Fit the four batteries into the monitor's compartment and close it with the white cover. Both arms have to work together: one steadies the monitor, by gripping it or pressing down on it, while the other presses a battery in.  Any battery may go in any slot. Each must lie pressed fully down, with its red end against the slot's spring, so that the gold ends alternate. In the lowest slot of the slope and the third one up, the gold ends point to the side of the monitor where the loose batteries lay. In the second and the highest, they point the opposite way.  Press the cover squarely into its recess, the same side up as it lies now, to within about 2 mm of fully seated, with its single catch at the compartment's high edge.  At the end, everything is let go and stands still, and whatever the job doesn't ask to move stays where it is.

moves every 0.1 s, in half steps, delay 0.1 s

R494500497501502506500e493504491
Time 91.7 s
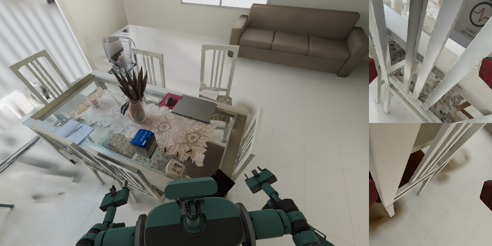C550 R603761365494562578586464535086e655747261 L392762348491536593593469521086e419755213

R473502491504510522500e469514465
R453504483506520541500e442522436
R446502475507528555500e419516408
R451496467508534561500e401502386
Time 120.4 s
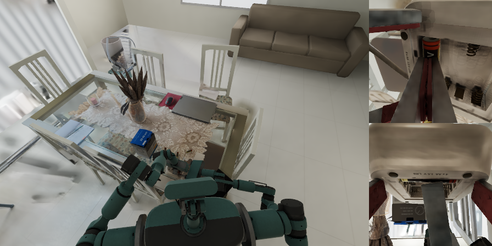C550 R487773375417544534463501407071e616755326 L486774375515598513408509538000e463652315

L498504502
L498504500
L498504500
L498504502
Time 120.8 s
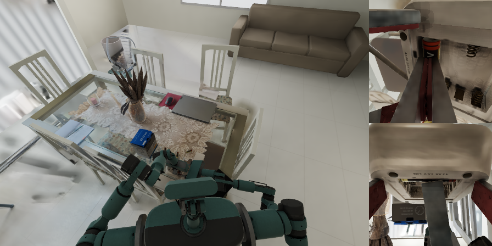C550 R487773375417544534463501407071e616755326 L486774375515598512408509538000e463652315

L498504502
L498504502
L500500500
hold
L498500500
L498498500
L500498500
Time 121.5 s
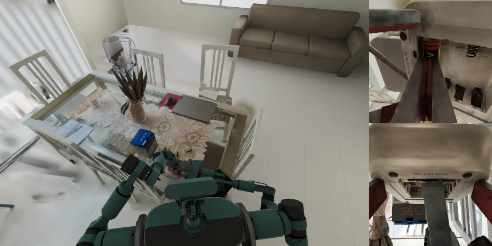C550 R487773375417545534463501407071e616755326 L486774375515598512408509538000e463652315

hold
L502488496
L506476497
L509452507500500500531
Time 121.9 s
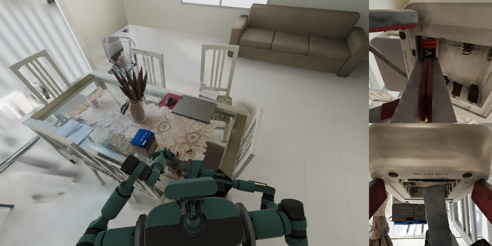C550 R487773375417544534463501407071e616755326 L486773375514598513408509538000e463651314

L511434515500500500531
L505460513500500500519
L500492504
L500500500
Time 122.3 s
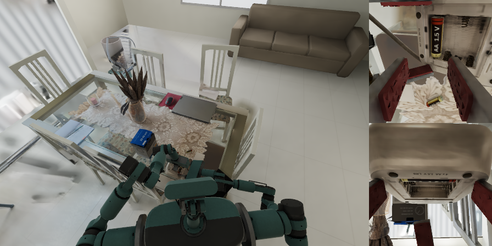C550 R487773375417544534463501407071e616755326 L488764377515598512408509539031e463648311

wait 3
L503500506502502498500e500502504
L512504525505508494500e497512514
L519508548507514491500e495528530
L526512567509520489500e492540539
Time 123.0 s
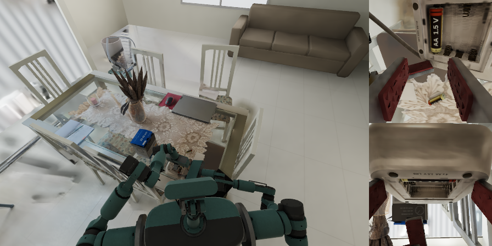C550 R487773375417544534463501407071e616755326 L489764380517597514410510543031e463650314

L528516579513524487500e490552545
L526524583515528487500e489562547
L524528581517530490500e490570545
L519534574519532492500e488574541
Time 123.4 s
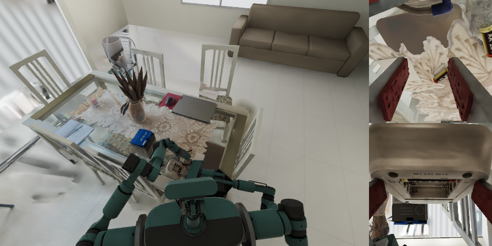C550 R487773375417544534463501407071e616755326 L495768399529593520422511562031e461662323

L518538564519532492500e489574535
L515538550519530494500e489570527
L515534536516526498500e492560519
L512528521510520499500e493546513
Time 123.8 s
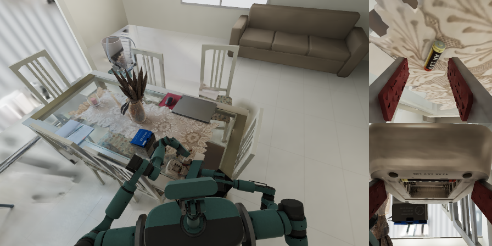C550 R487773375417544534463501407071e616755326 L499774412539588526440503580031e458676329

L507518511506512499500e495528508
L502508502e500510502
hold
hold
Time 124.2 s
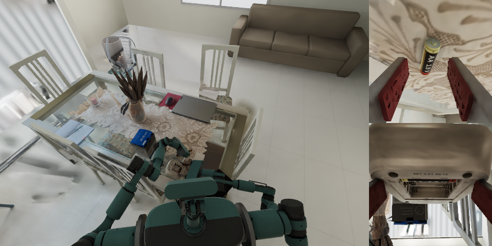C550 R487773375417544534463501407071e616755326 L500777414542587526447500585031e457682331

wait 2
L506506505
L511514507
L512522505
L512524505
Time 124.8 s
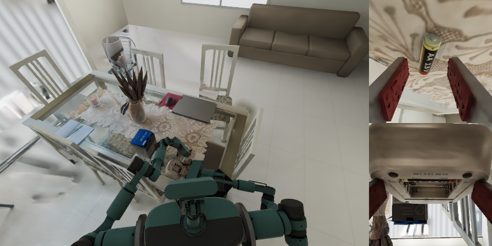C550 R487773375417544534463501407071e616755326 L502779416543586527447500585031e457685332

L510524505
L504514502498500500476
L500506500498500500476
L500502500500500500490
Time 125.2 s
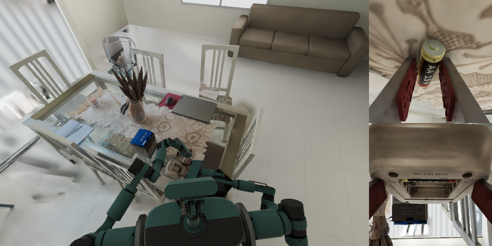C550 R487773375417544534463501407071e616755326 L503783416543587526447501585016e455690333

L500500500500498500494
L500500500500500500494
L500500500500500500494
L500486498
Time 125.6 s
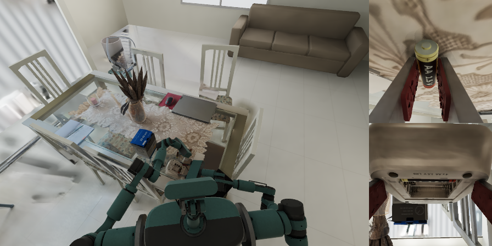C550 R487773375417544534463501407071e616755326 L503783417542587526446501584014e456689333

L500470498
L490444479
L482422458
L480412454
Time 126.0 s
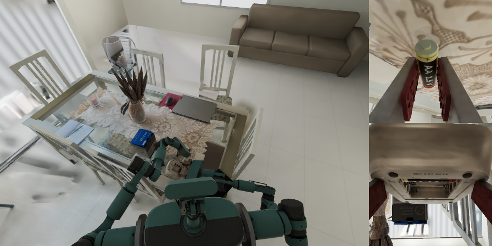C550 R487773375417544534463501407071e616755326 L501775413542587526446501584014e458680330

L478410454
L488446477
L498482500
hold
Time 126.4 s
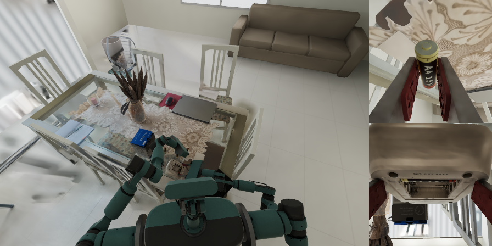C550 R487773375417544534463501407071e616755326 L498761406542587526446500584014e463664322

hold
hold
L502500500500498498490e500496500
L510496503503492490490e496488498
L513490507506484484490e492478497
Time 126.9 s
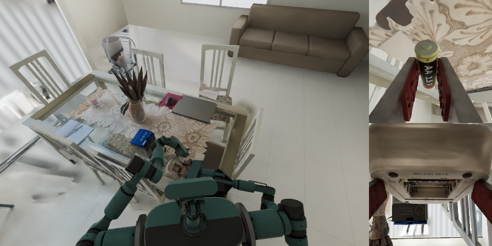C550 R487773375417544534463501407071e616755326 L499761405543586527445501584014e463663322

L512490505508474481490e486468495
L504492498506468480490e483460492
L490500483499462486490e479456492
L473512463495460491490e477454490
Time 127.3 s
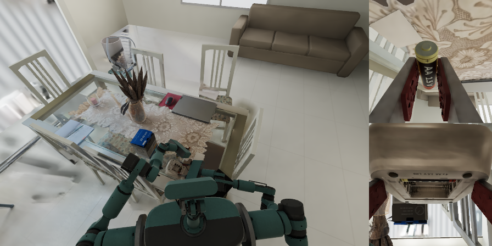C550 R487773375417544534463501407071e616755326 L500760405547579540430506571014e460656320

L464524438490462499490e477454488
L454532417483466506490e477456486
L451534405479472510490e477460486
L453528405481480512490e479466488
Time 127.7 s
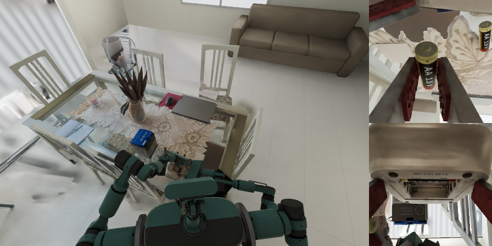C550 R487773375417544534463501407071e616755326 L492766391534583544413510549014e455647318

L462522418485486513490e485474490
L477512449489490507490e491486493
L492504481496496502490e496494498
hold
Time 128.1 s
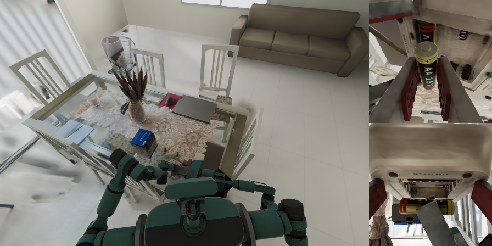C550 R487773375417544534463501407071e616755326 L485770377525589538409509540014e452642316

hold
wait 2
L498504498
L498506500
L498506502
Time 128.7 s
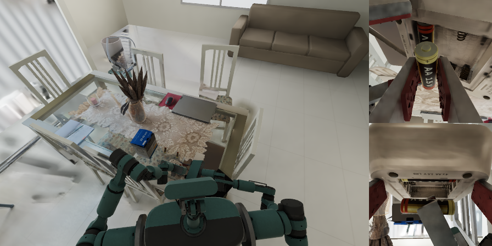C550 R487773375417544534463501407071e616755326 L485770377525589538409509539014e452642316

L498506500
L496506500
L496506500
L498506500
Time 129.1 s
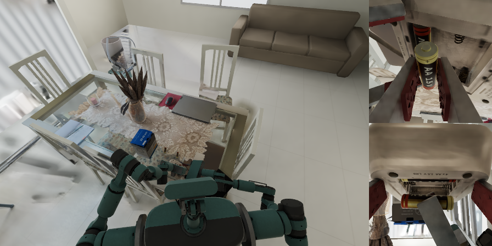C550 R487773375417544534463501407071e616755326 L485771377525589538408509539014e453643316

L498506502498500502490e495504508
L498506500e493504507
L498506500
L498506500
